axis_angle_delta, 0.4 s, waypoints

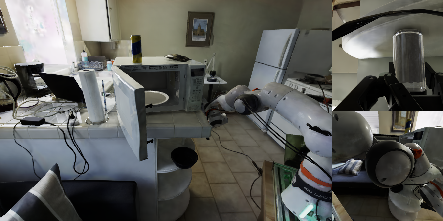R 691 -403 55, 82 30 -49, -35 94 -1, 43. Camera 269 659 767, 45 -79 -42, -86 -51 2

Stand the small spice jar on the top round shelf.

position: 0.0 -0.8 -0.1; rotation: 0.51 -0.55 -0.66 2.1; gripper: 7.0
